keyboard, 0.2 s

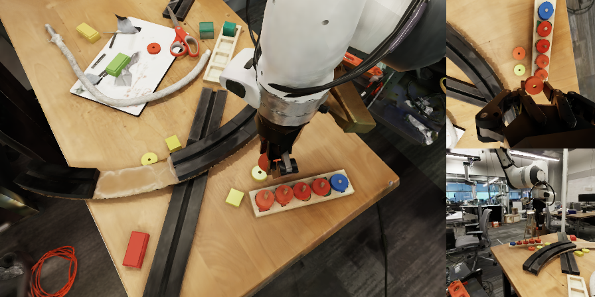R 81 481 223, 1 100 -4, 20 -4 -98, 36. Camera 606, -1 89 45, 100 1 0

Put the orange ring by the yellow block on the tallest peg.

> d2 f7 s13 q1 x36
